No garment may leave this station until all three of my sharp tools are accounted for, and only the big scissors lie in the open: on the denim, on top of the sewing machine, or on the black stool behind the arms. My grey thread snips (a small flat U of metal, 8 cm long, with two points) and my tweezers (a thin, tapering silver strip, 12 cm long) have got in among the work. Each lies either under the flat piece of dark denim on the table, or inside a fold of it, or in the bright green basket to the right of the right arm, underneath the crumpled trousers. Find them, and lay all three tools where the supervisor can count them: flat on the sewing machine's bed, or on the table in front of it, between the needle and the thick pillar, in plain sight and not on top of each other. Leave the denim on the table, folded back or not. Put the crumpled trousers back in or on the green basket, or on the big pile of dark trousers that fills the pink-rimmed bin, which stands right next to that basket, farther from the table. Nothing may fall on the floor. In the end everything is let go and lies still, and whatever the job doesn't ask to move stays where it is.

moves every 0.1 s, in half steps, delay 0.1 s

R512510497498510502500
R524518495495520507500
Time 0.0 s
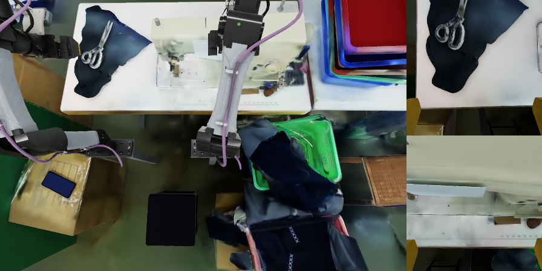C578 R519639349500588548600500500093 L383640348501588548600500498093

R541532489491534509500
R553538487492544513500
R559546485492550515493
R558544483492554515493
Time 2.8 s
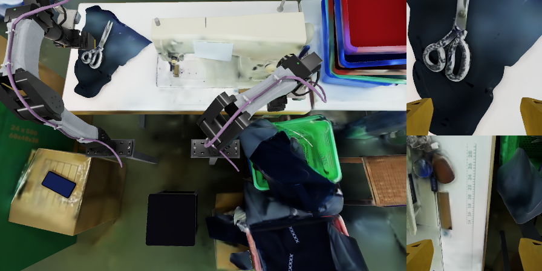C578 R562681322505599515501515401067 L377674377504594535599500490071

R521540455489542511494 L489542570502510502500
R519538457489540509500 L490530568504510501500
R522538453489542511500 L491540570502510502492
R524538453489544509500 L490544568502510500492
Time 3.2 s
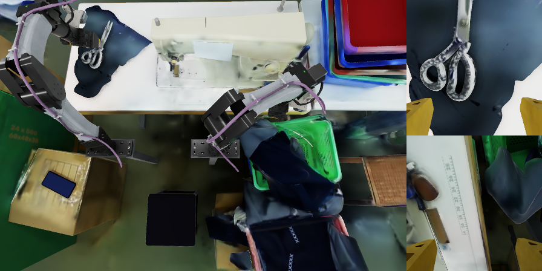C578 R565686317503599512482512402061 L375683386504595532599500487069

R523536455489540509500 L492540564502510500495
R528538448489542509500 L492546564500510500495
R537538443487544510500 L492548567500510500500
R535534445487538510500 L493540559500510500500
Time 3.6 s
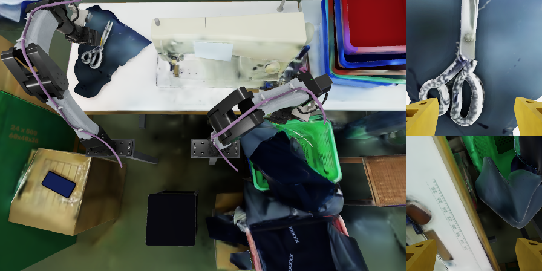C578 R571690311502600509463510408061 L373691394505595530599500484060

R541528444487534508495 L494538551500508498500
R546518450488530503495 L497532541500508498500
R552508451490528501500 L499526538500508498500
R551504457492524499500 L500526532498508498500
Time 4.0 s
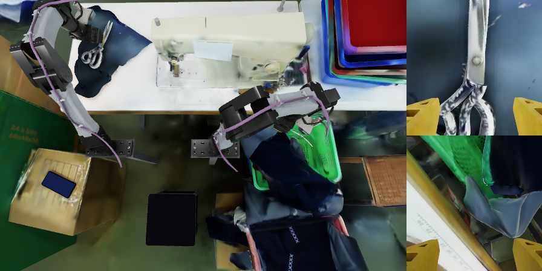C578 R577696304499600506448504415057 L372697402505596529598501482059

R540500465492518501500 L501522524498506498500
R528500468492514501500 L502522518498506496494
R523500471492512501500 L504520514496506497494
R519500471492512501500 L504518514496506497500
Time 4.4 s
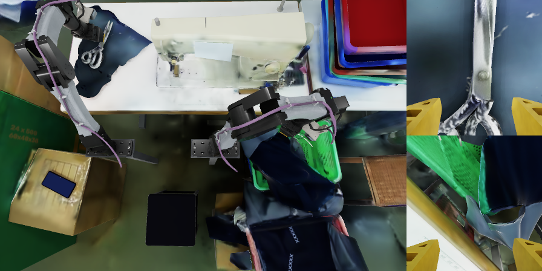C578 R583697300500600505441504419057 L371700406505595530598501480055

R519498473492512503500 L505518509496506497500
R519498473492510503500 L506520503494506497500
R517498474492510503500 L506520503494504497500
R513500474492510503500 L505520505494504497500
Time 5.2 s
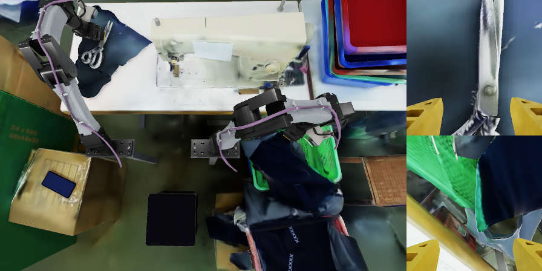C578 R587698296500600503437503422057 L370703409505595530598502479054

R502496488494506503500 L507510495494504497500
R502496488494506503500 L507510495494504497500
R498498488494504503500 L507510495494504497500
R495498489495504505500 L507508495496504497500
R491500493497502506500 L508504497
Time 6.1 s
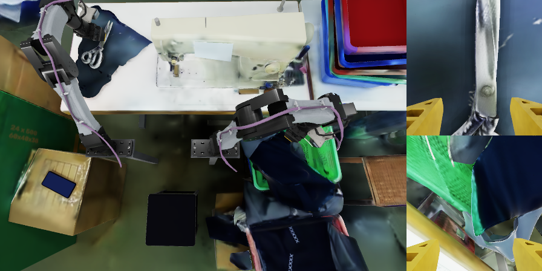C578 R587697295499600501435500424057 L371704409507596528597500477054

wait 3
L501502496
L505502489
L504504485
L506504481
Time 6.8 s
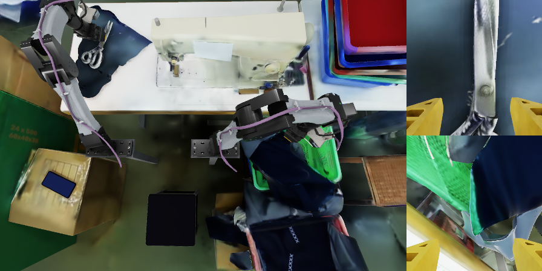C578 R587697294498600500435499424057 L371705408507596526597499477054

L504492485
L505482491508500501500
L503470494512500502500
L504458498514500502500
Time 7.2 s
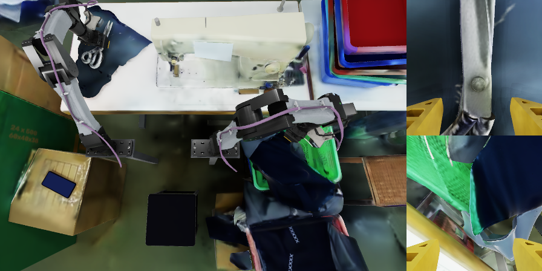C578 R587697294498600500435499424057 L372711404509598520597496477054

L502452500517500504500
L501458506517500504500
L501468504515500504500
L501472506514500502500
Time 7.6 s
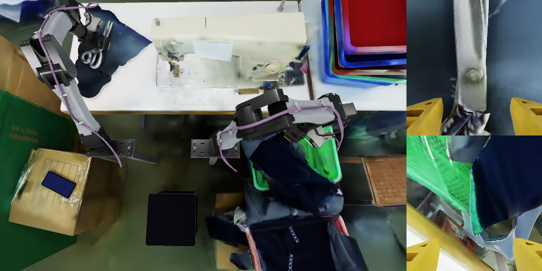C578 R587697294498600500435499424057 L373711402508597521597497477054

L499474506512498502500
L499474508512498502500
L499474508512498502500
L499480506512498502500
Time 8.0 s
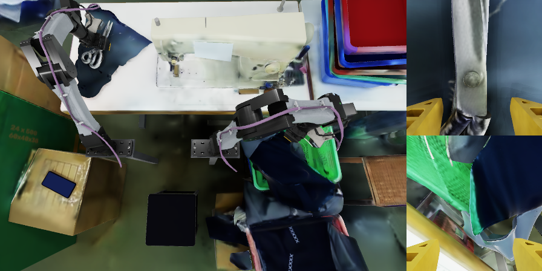C578 R587697294498600500435499424057 L373712402508597522597497477054

L499484504510498503500
L499488504510498503500
L500500500500500500500
hold
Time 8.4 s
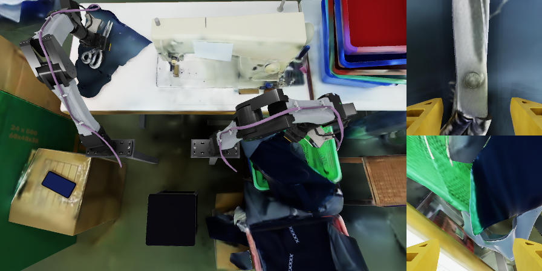C578 R587697294498600500435499424057 L373713402508597524597498477054

hold
hold
hold
hold
L500500502500500500460
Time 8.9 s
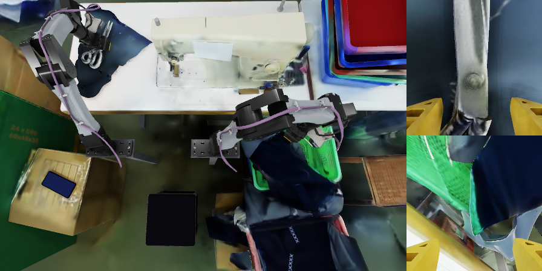C578 R587697294498600500435499424057 L373712403508597524597498477054

L500500500500500500460
L500502500500500500465
L498504496498500500474
L498504496498500500474
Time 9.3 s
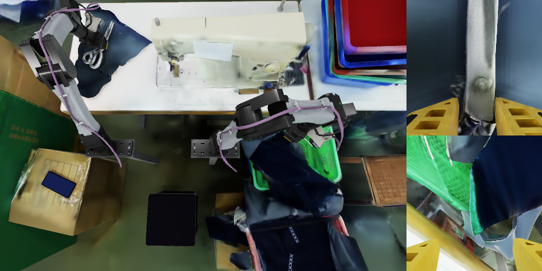C578 R587697294498600500435499424057 L373712403508597525597498476026

L498504496498500500474
L497492494
L497480492
L497452488
L496424486
L495406491
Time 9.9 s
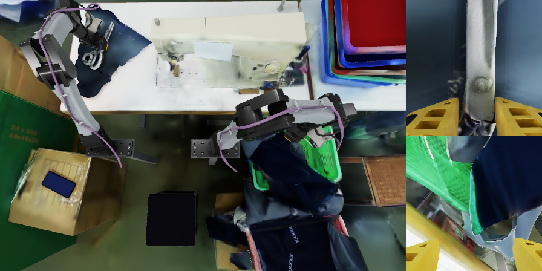C578 R587697294498600500435499424057 L373711402509597522597497476026

L491394495508498503490
L492408497510498503490
L492420499510498503490
L492422503512498502490
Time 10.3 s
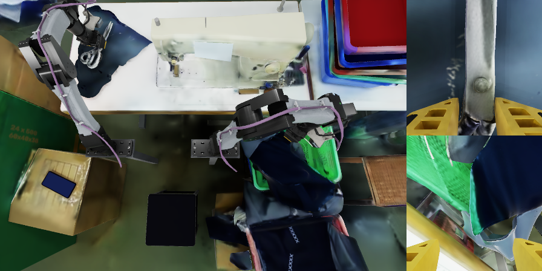C578 R587697294498600500435499424057 L374708400510598518597495476026

L491422509517500504490
L491424511517500504490
L491426511517500504490
L493428511517498504490
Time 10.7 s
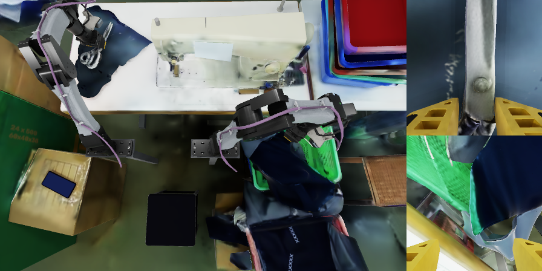C578 R587697294498600500435499424057 L374706399510598517597495476026

L493436511515498504490
L493454509510498503490
L495480505
L496504499
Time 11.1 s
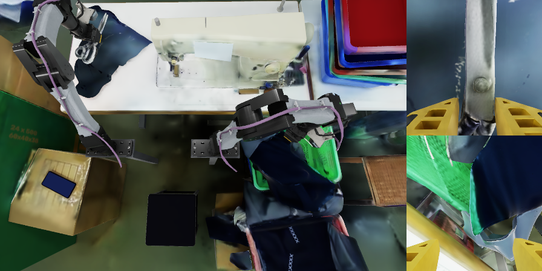C578 R587697294498600500435499424057 L373697401508597525597498476026

L498514496
L498514496
L500514498
L500514498
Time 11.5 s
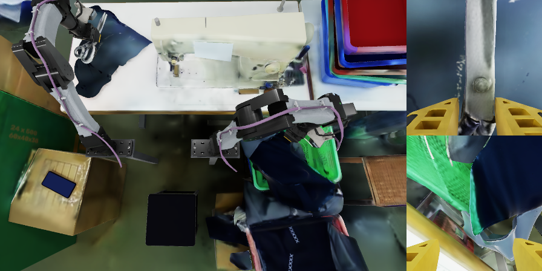C578 R587697294498600500435499424057 L373696401508597524597498476026

L500514498
L500514498
L500512498
L500512498
L500512498
L500512498
L500512498
L500510500
L498508500
L500508500
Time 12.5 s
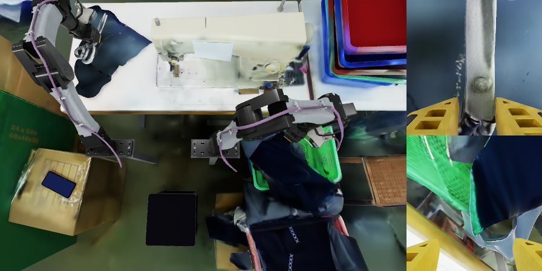C578 R587697294498600500435499424057 L373697400508597524597497476026

R500506500500498498500 L500508500
R498512498500496498500 L498508502
R496514497 L498504502
R494520497500494502500 L499504504
R494520497 L499502504
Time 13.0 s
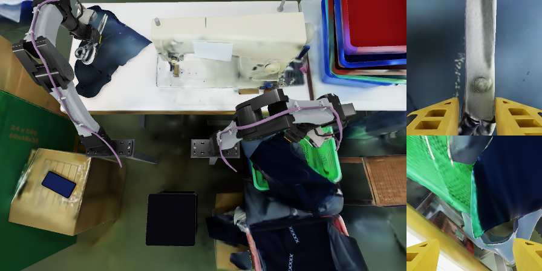C578 R587699294499600501436500423057 L373697400509597523597497476026

R496520497 L499500504
R494524497 L499498504
R494526499 L499496504
R494526499 L499496504
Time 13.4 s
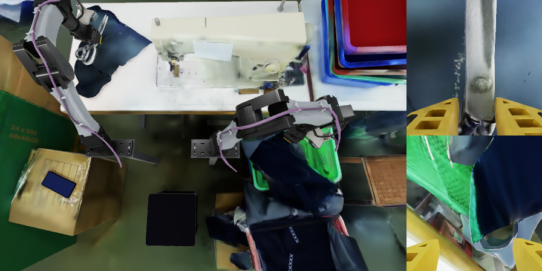C578 R587700294500600501437500422057 L373698400509597523597497477026

R494528499 L498496502
R494530499 L498496502
R494532499 L498496502
R492532499 L498496502
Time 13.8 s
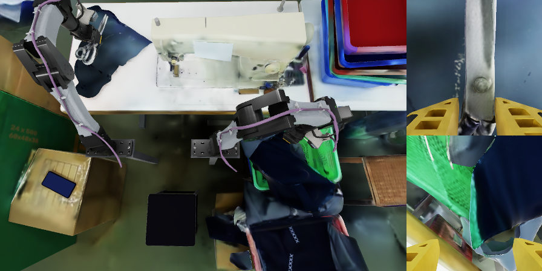C578 R587702294500600501438501422057 L373698400509597523597497476026

R494530499 L498496502
R494530499 L500496502
R494530499 L500496502
R492530499 L498496502
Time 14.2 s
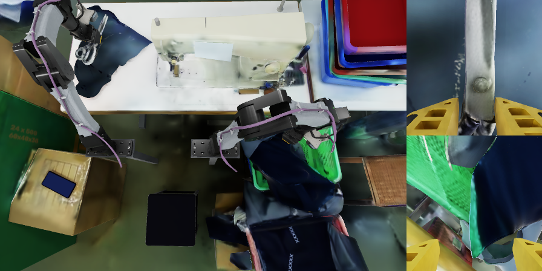C578 R588705294500600501438501422057 L373698400509597523597497476026

R492530499 L500496502
R492530499
R492532499
R492532499
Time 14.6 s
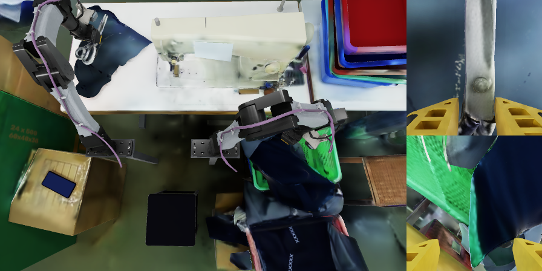C578 R587707294500600501438501422057 L373698400508597523597497476026

R492530499
R492530499
R492532499
R490534499
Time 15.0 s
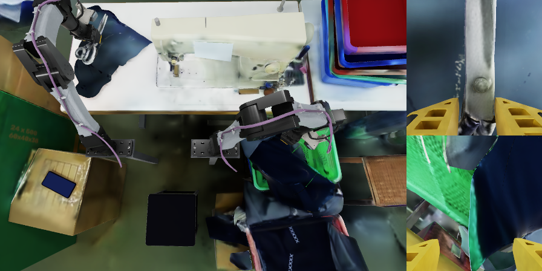C578 R588709294501600501438501422057 L373698400508597523597497477026

R490534499
R490534499
R490534499
R488536498
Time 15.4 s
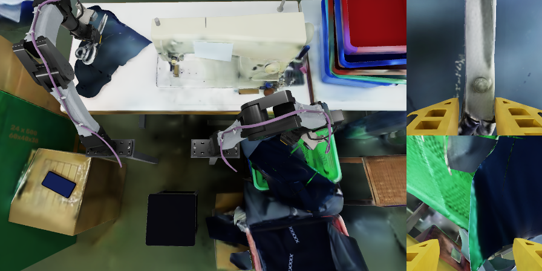C578 R588711294501600501438502422057 L373698400508597523597497477026

R486536498499500506500
R482538498499500506500
R500500500500500500500
R500500500
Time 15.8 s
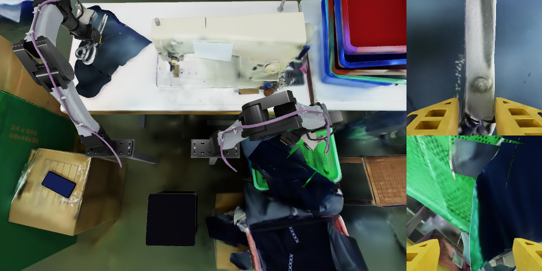C578 R589713294503600501438503422057 L373698400508597523597497477026

hold
hold
hold
hold
R498500500500500502460
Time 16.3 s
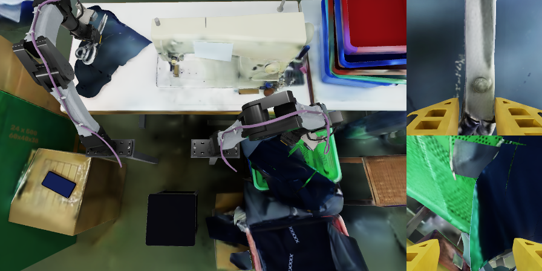C578 R589713294503600501438503422057 L373698400508597523597497477026

R498500500500500502460
R496502502500500502460
R492504499498502502478
R496502499498502500492
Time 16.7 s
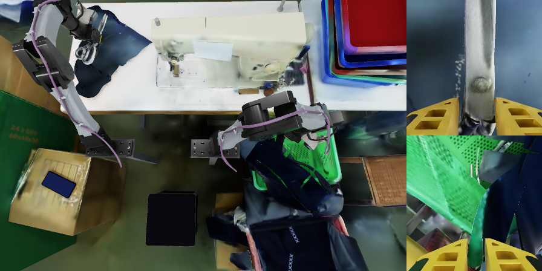C578 R590713294503600502438504422009 L373698400508597523597497477026

R496502499498500500493
R496502499498502500493
R496490499
R498478498
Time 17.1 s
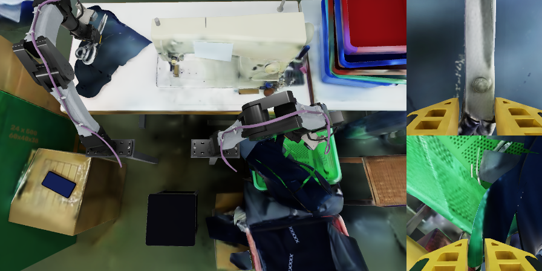C578 R590713294503600502438504422009 L373698400508597523597497477026

R498456496
R498434496
R498440496
R494452497
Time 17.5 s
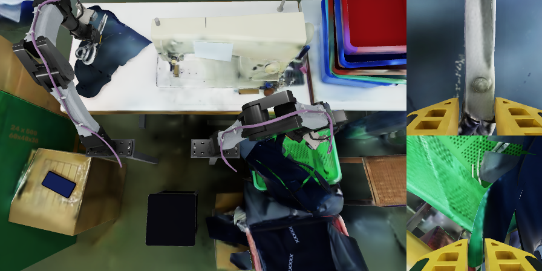C578 R590710294502600502438503422009 L373698400508597523597497477026

R494464497
R498468498
R500468498
R500472500
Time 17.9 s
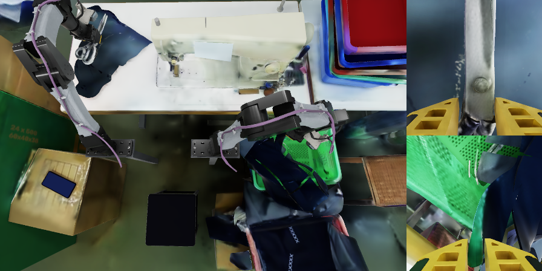C578 R589707294501600501438502422009 L373698400508597523597497477026

R502480500
R504492499
R502498500
hold
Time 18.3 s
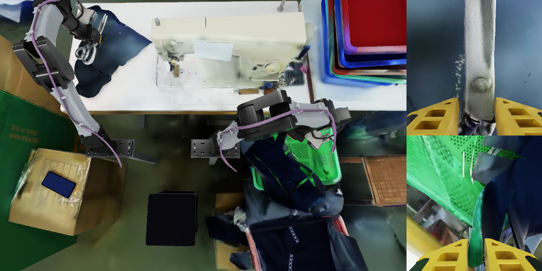C578 R589704294503600501437503422009 L373698400508597523597497477026

hold
R501474496500500502493 L517500478500510500490
R501446492499500504493 L533500456498518502490
R501422490 L548500431498526502490
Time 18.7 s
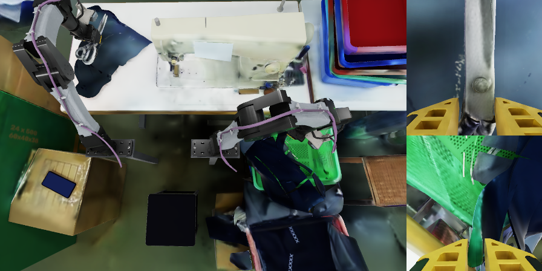C578 R589703294502600501437502422009 L373699399509597522597497476026

R500412488 L561482424501534504490
R496412484 L564468433507536505490
R494408483503496494493 L565466437509538505490
R492408483505496489493 L562476434506538503490
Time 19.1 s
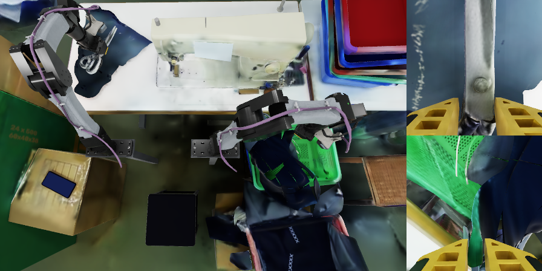C578 R591690291502600499436501423009 L382700388510598517593496464026

R494404483504494483493 L561486426502538502490
R499430492504494487493 L544492446502528502490
R503432492506492483493 L544492446502528502490
R509430491505490479493 L547492442502530500490
